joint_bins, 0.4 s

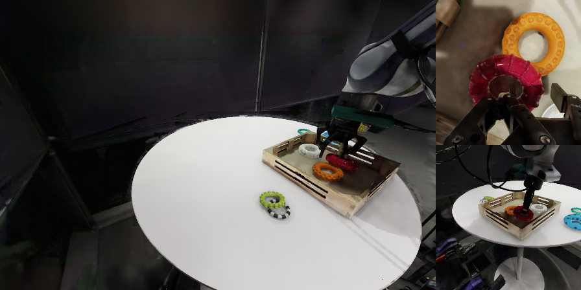R joints -10 14 3 -129 17 139 39, 527 -17 36, -3 26 -97, 84 53 11, 51. Camera 283 553 379, 77 -41 -49, -49 -87 -4

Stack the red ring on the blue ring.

128 128 128 128 127 129 129 31
